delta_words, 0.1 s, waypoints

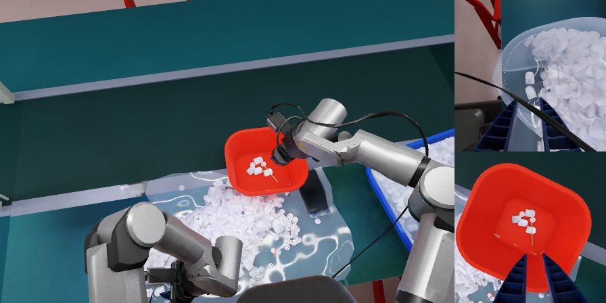R 164 925 417, -16 96 23, 82 0 57, 23. L -175 1008 56, -63 77 -10, -8 7 99, 30. Camera 1102, 0 91 42, 100 0 0

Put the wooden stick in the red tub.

done
